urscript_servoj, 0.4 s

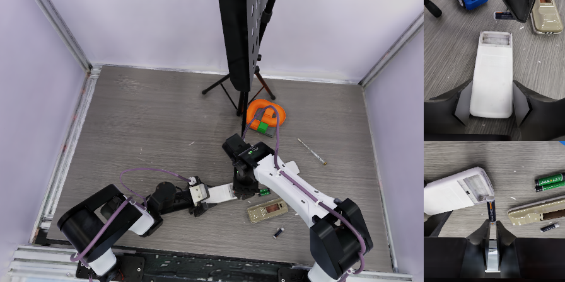R joints 38 109 81 -62 -1 40, 239 -82 61, -1 2 -100, -4 -100 -2, 10. L joints -39 108 19 70 29 9, 238 14 18, 34 -89 -29, -93 -36 1, 55. Camera 61 6 892, 40 2 -92, 7 -100 1
servoj([0.6663, 1.9048, 1.4193, -1.0822, -0.0152, 0.7061]) # right
rq_move(226) # right
servoj([-0.6754, 1.8835, 0.3329, 1.2148, 0.4989, 0.1655]) # left
rq_move(93) # left

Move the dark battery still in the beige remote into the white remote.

servoj([0.7074, 1.9780, 1.4652, -1.0639, 0.0038, 0.5110]) # right
rq_move(239) # right
servoj([-0.6702, 1.8898, 0.3285, 1.1914, 0.4717, 0.1799]) # left
rq_move(209) # left
